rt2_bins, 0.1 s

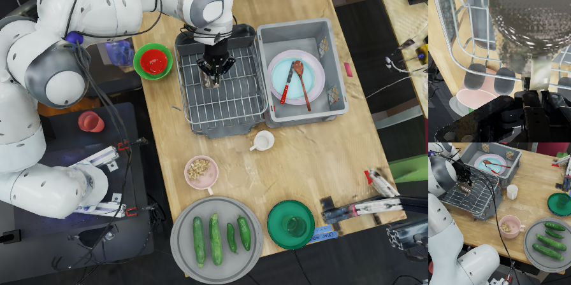R 517 267 212, -11 -55 -83, 99 3 -15, 6. Camera 442 -86 1114, 3 15 -99, 98 -18 0

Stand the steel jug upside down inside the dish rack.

0 134 132 124 150 126 125 255
